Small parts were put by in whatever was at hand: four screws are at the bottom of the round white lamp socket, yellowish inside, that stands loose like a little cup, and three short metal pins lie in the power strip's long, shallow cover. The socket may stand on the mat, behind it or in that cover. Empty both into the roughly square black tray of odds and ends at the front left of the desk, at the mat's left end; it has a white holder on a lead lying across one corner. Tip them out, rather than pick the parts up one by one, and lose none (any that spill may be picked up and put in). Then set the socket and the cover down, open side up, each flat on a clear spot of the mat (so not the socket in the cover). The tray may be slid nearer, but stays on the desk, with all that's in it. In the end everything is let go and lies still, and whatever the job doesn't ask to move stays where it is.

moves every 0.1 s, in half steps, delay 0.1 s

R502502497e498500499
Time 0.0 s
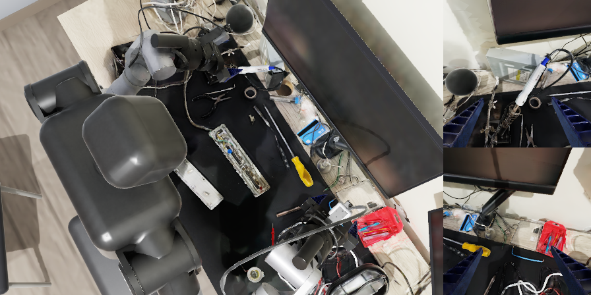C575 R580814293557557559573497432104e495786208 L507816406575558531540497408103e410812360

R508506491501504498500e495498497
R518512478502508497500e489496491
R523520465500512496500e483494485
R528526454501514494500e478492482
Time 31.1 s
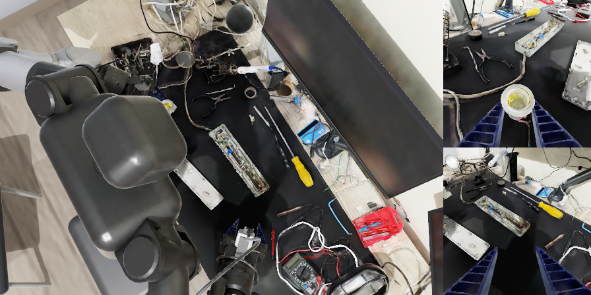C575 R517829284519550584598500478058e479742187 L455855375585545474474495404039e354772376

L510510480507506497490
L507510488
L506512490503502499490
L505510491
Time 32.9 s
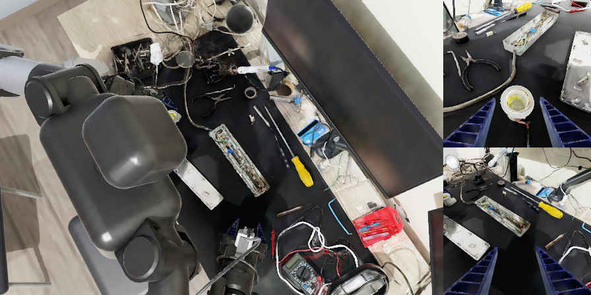C575 R517829284519550584598500478058e479742187 L458860369585545473469500405069e356777374

hold
hold
L495480501
L488460504
L488452504
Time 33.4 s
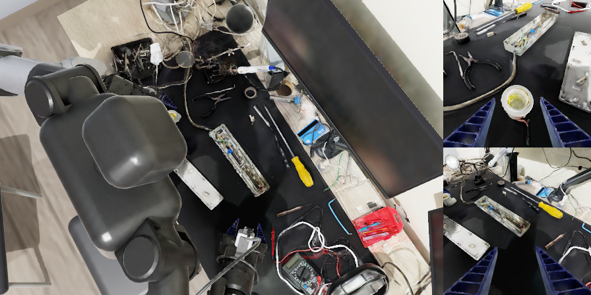C575 R517829284519550584598500478058e479742187 L457856370585546473470500405069e354774374

L489450503
L490450501
L492450502
L496470500
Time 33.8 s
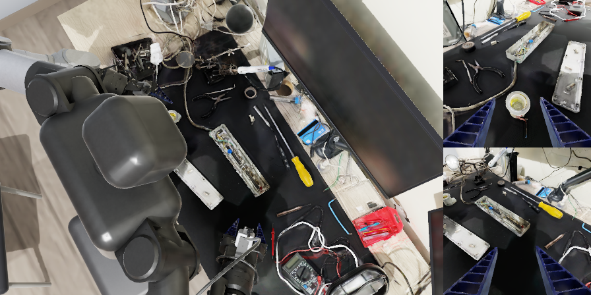C575 R517829284519550584598500478058e479742187 L454846371585546473470500405069e351766376

L498492499
hold
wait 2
L502498497e502502501
L507496488498504499500e502506501
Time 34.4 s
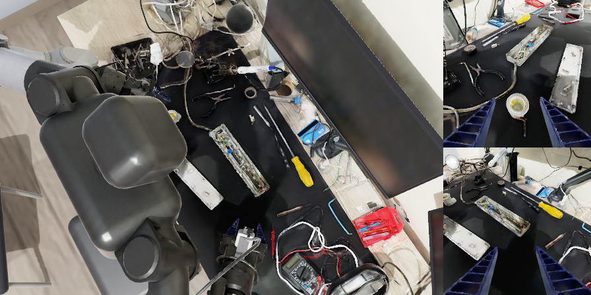C575 R517829284519550584598500478058e479742187 L454845371585546473470500405069e351764376

L512490472495510497500e503510502
L519486457494512494500e506516501
L521484445491516495500e507520500
L523480435489520496500e510524499
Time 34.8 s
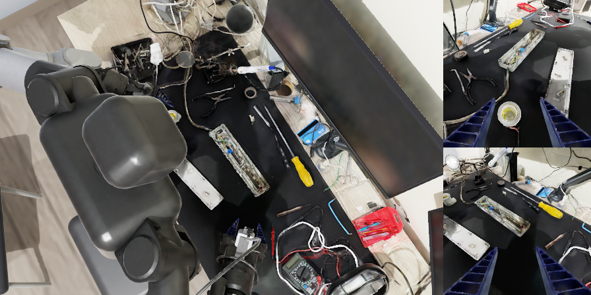C575 R517829284519550584598500478058e479742187 L457843362583542464461496408069e352766376

L523480430491522495500e512526500
L519482423493524496500e513528501
L515482420492526498500e516530500
L512486421493528500500e518534501
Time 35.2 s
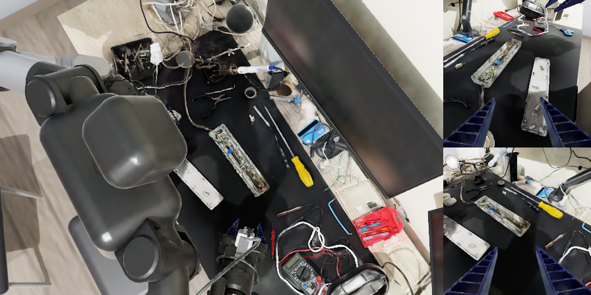C575 R517829284519550584598500478058e479742187 L460840347576538447446491416069e354772376

L508492425498528503500e521536501
L506496429501526505500e522534502
L505500438503526507500e524536503
L504506446507524509500e528538503
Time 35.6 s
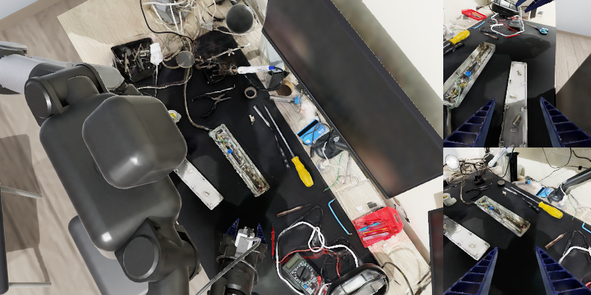C575 R517829284519550584598500478058e479742187 L461840332561542433431488429069e359779376

L504512458511520509500e528536503
L506514466513516510500e528534503
L510518480515512509500e530532504
L515516490518510509500e533532503
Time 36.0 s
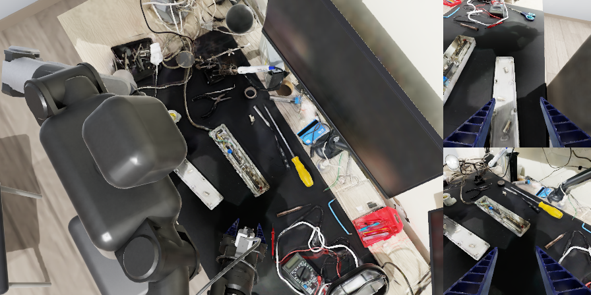C575 R517829284519550584598500478058e479742187 L462844326549554432424488436069e365786377

L519516500520504510500e533530503
L525512508519500507500e530526504
L526510511519498504500e530524504
L527506517519496504500e528520503
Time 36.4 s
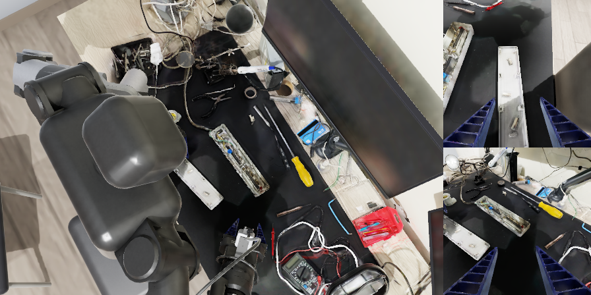C575 R517829284519550584598500478058e479742187 L466848329545567441425493434069e371792378

L526502515517494503500e527518502
L527500517513494501500e522514502
L521498512509494501500e518512501
L516498512507496500500e512508500
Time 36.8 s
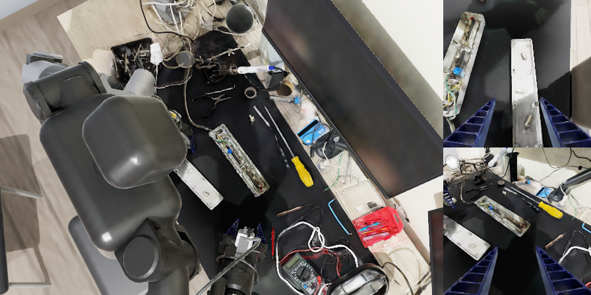C575 R517829284519550584598500478058e479742187 L471849333546574451429498430069e375795378

L510498503e507504500
L504498500e502502501
hold
hold
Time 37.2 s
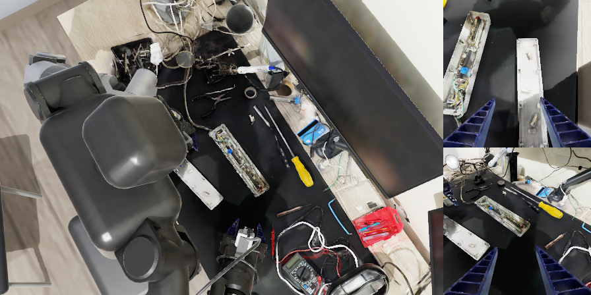C575 R517829284519550584598500478058e479742187 L472849333547574452429499430069e377796378

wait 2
L510520492501500498479
L518540483501500498479
L519546476499500502473
L519542481499500502483
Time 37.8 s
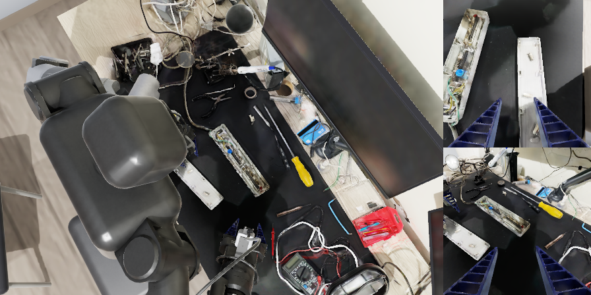C575 R517829284519550584598500478058e479742187 L475855330547574452429500430041e378799375

L512526488500500500491
L508522491500500500489
L512522488500500500490
L511522490500500500495
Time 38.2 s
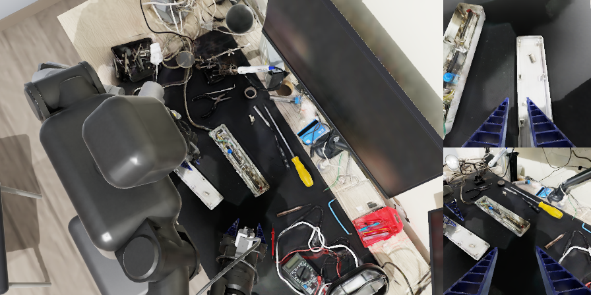C575 R517829284519550584598500478058e479742187 L477860328547574452429500430024e381801373

L507514492
L506512494
L508510495
L506510494
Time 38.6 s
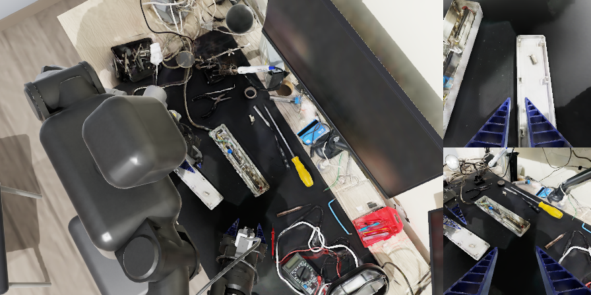C575 R517829284519550584598500478058e479742187 L479863326547574452429500430024e383803371

L505510496
L506510494
L507510497
L505506496
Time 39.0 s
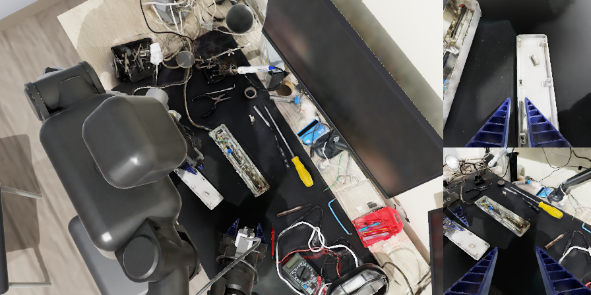C575 R517829284519550584598500478058e479742187 L480865325547574452429500430024e384803370

L504504498500500500477
L501502498500500500477
L500500500500500500491
hold
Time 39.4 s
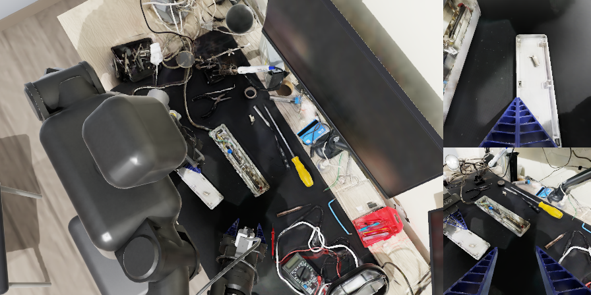C575 R517829284519550584598500478058e479742187 L480865325547574452429500430002e384804370

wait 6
L500474500
L500450500
L503440502
L505440503
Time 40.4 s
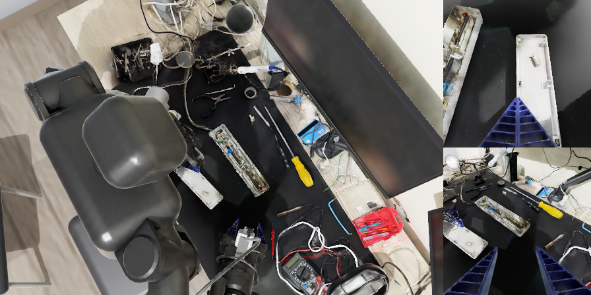C575 R517829284519550584598500478058e479742187 L480858325546574452429499430002e384804371

L504464505
L502488504
hold
hold
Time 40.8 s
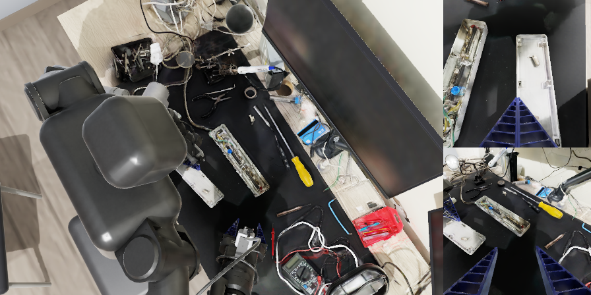C575 R517829284519550584598500478058e479742187 L480853325547574452429500430002e384803372

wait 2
L479496523502498501500
L460492543503496502500
L453490551
L454488549503498499500
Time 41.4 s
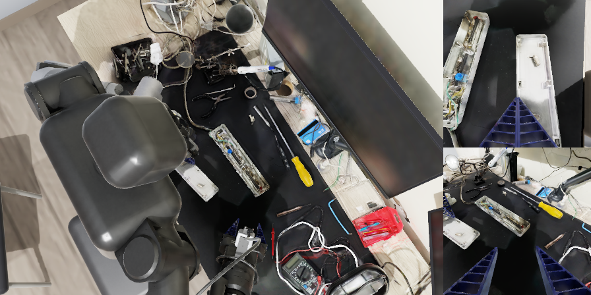C575 R517829284519550584598500478058e479742187 L473852332547575453430500429002e377797375

L455488552504496500500
L454488549
L454490549503496499500
L453492551503496502500
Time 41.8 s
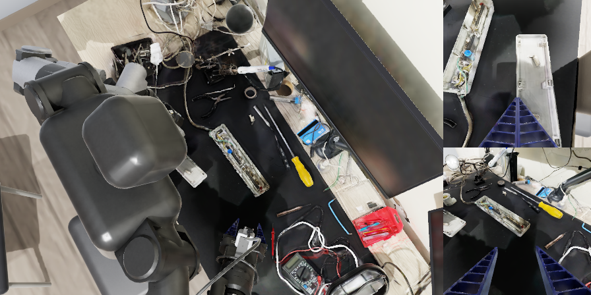C575 R517829284519550584598500478058e479742187 L464849343548576456432501427002e367786380

L451490550503496502500
L455490552
L453492551503496502500
L453492555505494503500
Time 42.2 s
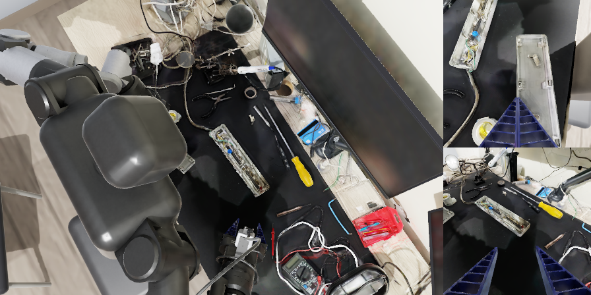C575 R517829284519550584598500478058e479742187 L454847353548577459433502426002e358771383

L451492554503490502500
L451494554503486502500
L449496553502478504500
L449496553502472504500
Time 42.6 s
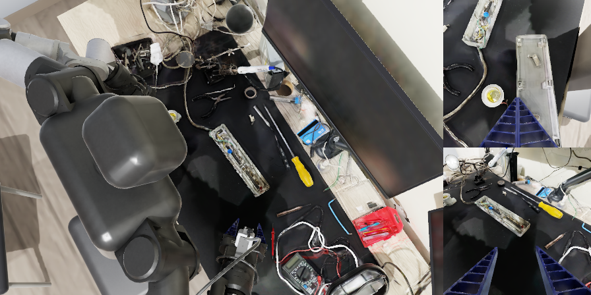C575 R517829284519550584598500478058e479742187 L444845363552578465441503419002e352757381

L449498553502470504500
L449496553502468504500
L448496555502466504500
L448496555503464502500
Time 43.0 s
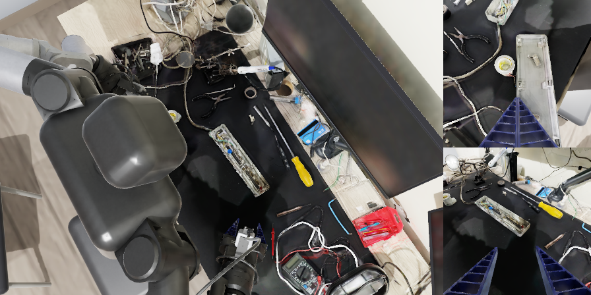C575 R517829284519550584598500478058e479742187 L434843374556580479461503408002e346747371

L450496556503466502500
L449496553502466504500
L448498555502468504500
L449498553502468504500
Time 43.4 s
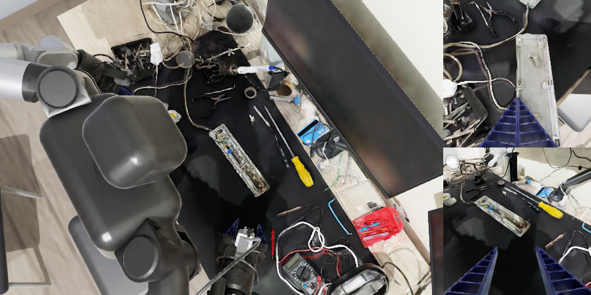C575 R517829284519550584598500478058e479742187 L423842386558581496487504401002e343741360

L448498555502472504500
L447498552501476505500
L445502556503478507500
L447502552503480507500
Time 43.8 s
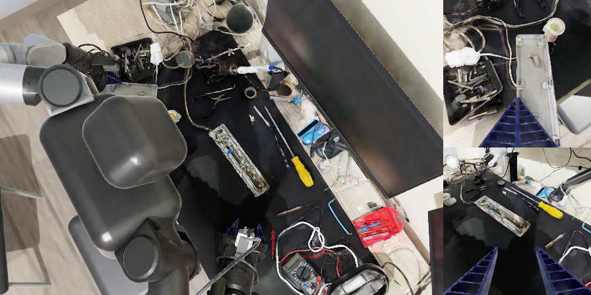C575 R517829284519550584598500478058e479742187 L414842396556583506503505400002e342739355

L447504552502480508500
L447502552500480507500
L447502552500482507500
L451502550500482507500
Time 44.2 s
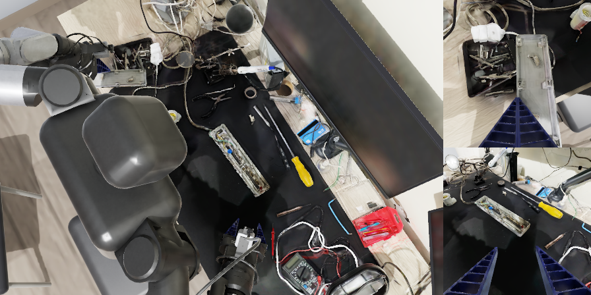C575 R517829284519550584598500478058e479742187 L403843406550586513516506402002e342739355

L470502531501488505500
L479500523500492504500
L478500524500490504500
L478500529499490506500
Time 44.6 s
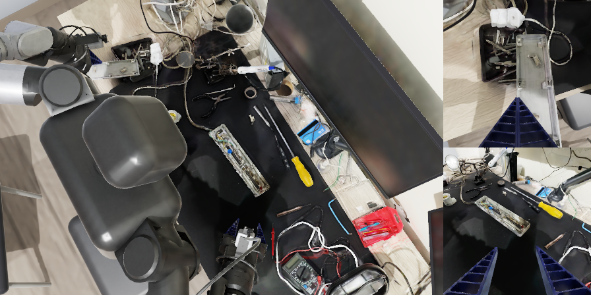C575 R517829284519550584598500478058e479742187 L398843412546587517525506403002e342738356

L481502524499492506500
L486500515501494503500
L488500512501494503500
L487500513500494504500
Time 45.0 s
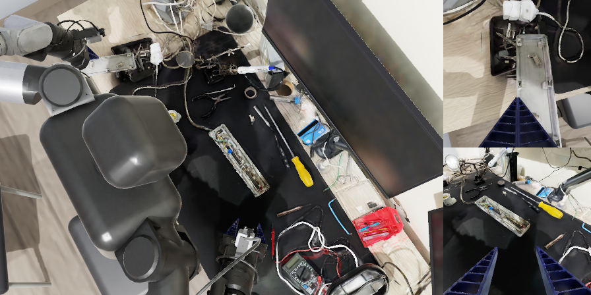C575 R517829284519550584598500478058e479742187 L395843415542589519530506405002e343737359

L489500514
L490500513500496504500
L493500512500494504500
L496500507
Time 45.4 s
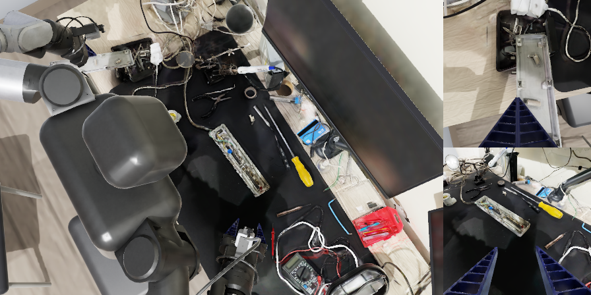C575 R517829284519550584598500478058e479742187 L393843418539590520533506406002e343736361

L498500503500500504500
L498500503
L502498504500500504500
L501498503499500506500
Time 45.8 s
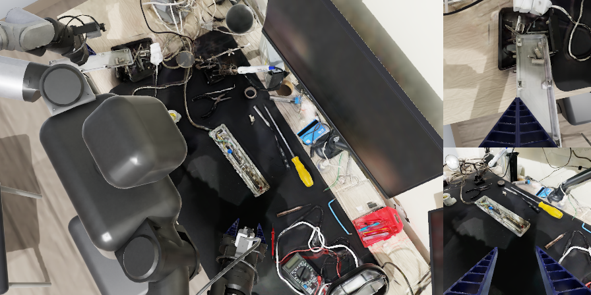C575 R517829284519550584598500478058e479742187 L393843418536591519533507406002e344734363

hold
L502500501498500503500
L502500501497500505500
L502498501499502506500
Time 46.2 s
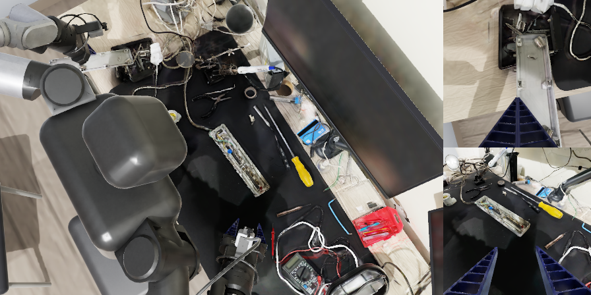C575 R517829284519550584598500478058e479742187 L394843419533593518533506406002e344733365

hold
L502498501500500504500
hold
hold
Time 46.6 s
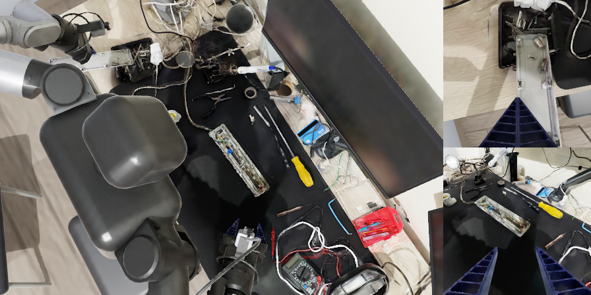C575 R517829284519550584598500478058e479742187 L394842419531594517533507406002e345732367

hold
hold
hold
L507500492487492499500
L514498485472482497500
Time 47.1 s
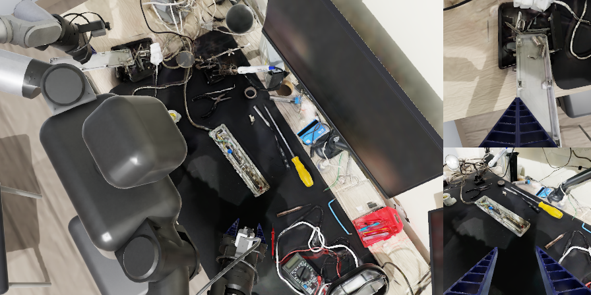C575 R517829284519550584598500478058e479742187 L394842417530594513535502406002e346732369

L516496489470478496499
L516496489472478497499
L517496487473478495499
L518496490473478495499
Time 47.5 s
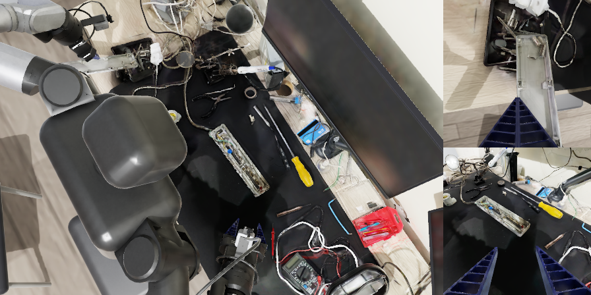C575 R517829284519550584598500478058e479742187 L398841414533594497549480415002e348733375

L514498488471476494499
L516496489471476494499
L514498488473476495499
L516498489474476493499
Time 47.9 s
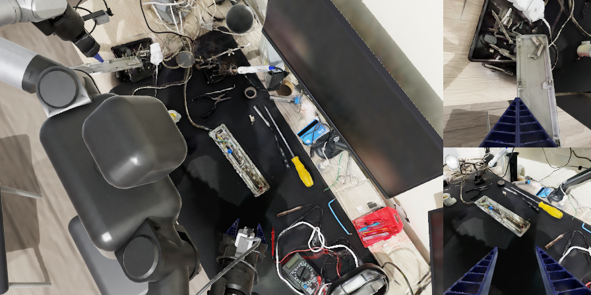C575 R517829284519550584598500478058e479742187 L402841411539591483562461432002e349737380

L514498488472474492499
L515498490472474492499
L513498494475476492499
L511498497476474490499
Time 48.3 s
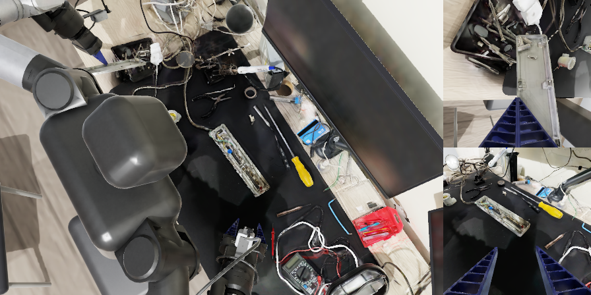C575 R517829284519550584598500478058e479742187 L405840408548583473569445454002e350741382

L510498499474472489499
L508498498474474489499
L509498501476474490499
L509498501477472488499
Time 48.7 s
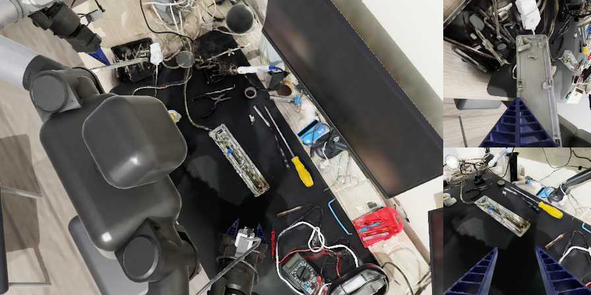C575 R517829284519550584598500478058e479742187 L407839407560573469571433479002e351748382

L510498499475472487499
L508500498475472487499
L509498501477472488499
L509498501477472488499
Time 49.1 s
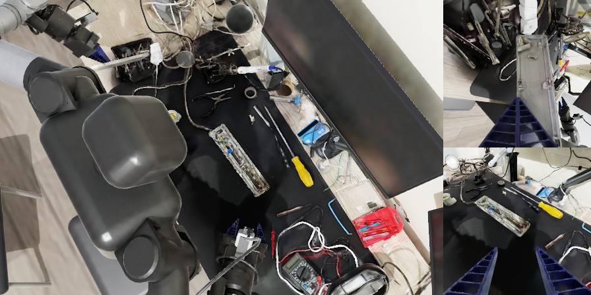C575 R517829284519550584598500478058e479742187 L409838407573562470566425507002e351755381

L509498501478472487499
L510498499478472487499e501520491
L510498499478472487499e501518491
L507500500478472487499
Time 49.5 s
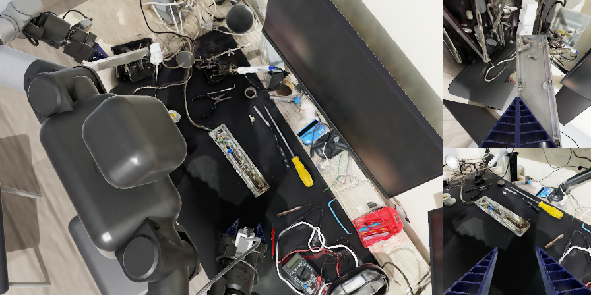C575 R517829284519550584598500478058e479742187 L412837407584549477554422532002e350760378

L508500498478472487499
L510498499478472487499
L509498501479472485499
L509498501479472485499
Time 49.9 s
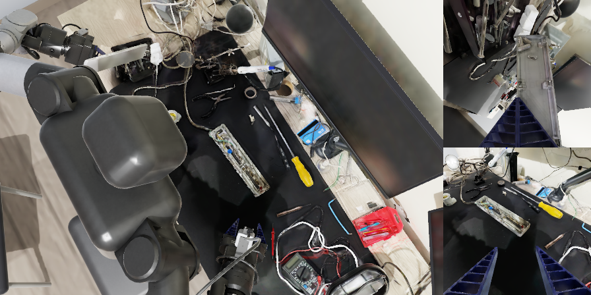C575 R517829284519550584598500478058e479742187 L414837407592537489537424554002e350765372

L510498499480470486499
L510498499480470486499
L508498498480470483499e496512467
L510498499482470484499e497512466
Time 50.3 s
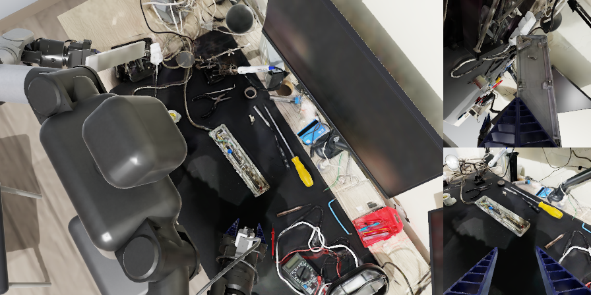C575 R517829284519550584598500478058e479742187 L416835408597525506513430570002e349770364

L509500496480472486499
L510496499482472484499
L505498499489484491499
L502500497497496498499
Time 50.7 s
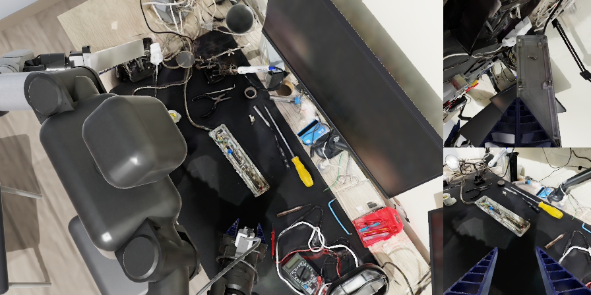C575 R517829284519550584598500478058e479742187 L417836407596518521495439579002e348772358

hold
hold
hold
L511494490513510498499
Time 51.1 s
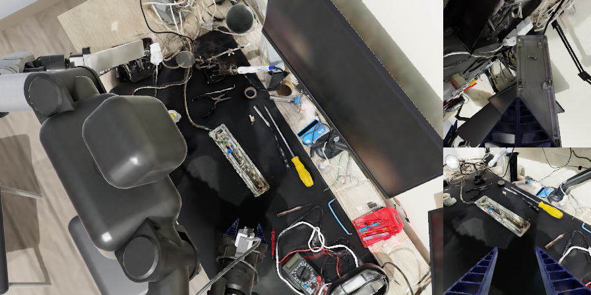C575 R517829284519550584598500478058e479742187 L417836407596518521495439579002e348772358

L519490481527520498499
L522490478532522498499
L521492480532522498499
L521492480532524498499
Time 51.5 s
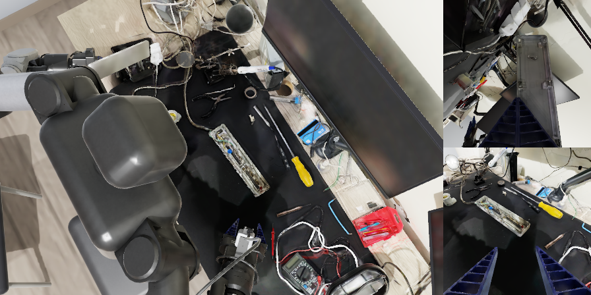C575 R517829284519550584598500478058e479742187 L421833402599513509505423564002e350774359

L521490480532522498499
L521490480532522498499
L522490478530524497499
L522488478530524497499
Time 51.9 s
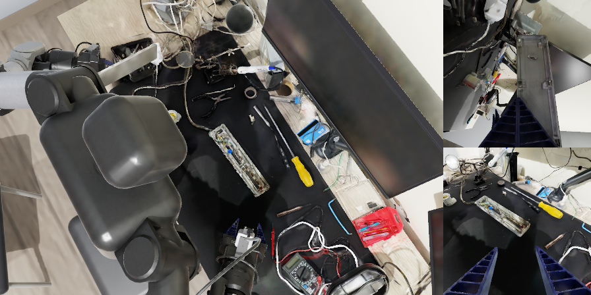C575 R517829284519550584598500478058e479742187 L426832398599512495512410543002e351775362

L523490477532524498499
L525494473533524496499
L526496472531524495499e502492524
L528502465531524495499e503492525
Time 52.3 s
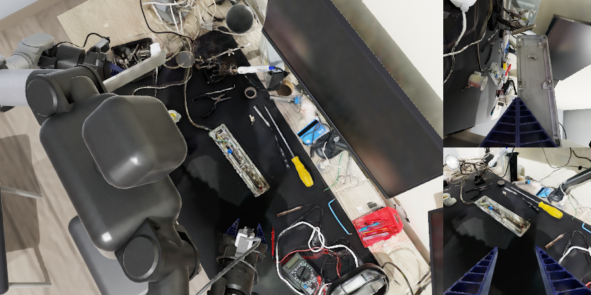C575 R517829284519550584598500478058e479742187 L430831392597512481516403517002e352775366

L528506461531524495499
L529508459529524494499
L530510462530524493499
L530510462530524493499
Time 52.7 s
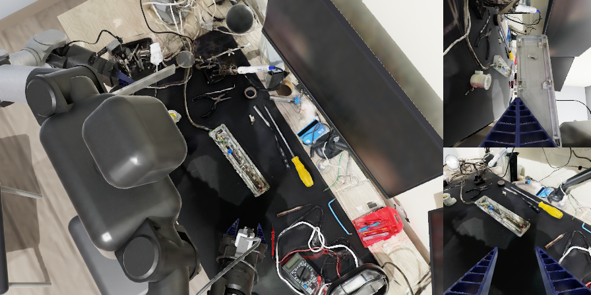C575 R517829284519550584598500478058e479742187 L436833384593514467512401492002e353775369

L530510462530522493499
L528510461530522493499e503494518
L528508461529524494499e504492521
L526508460529524494499
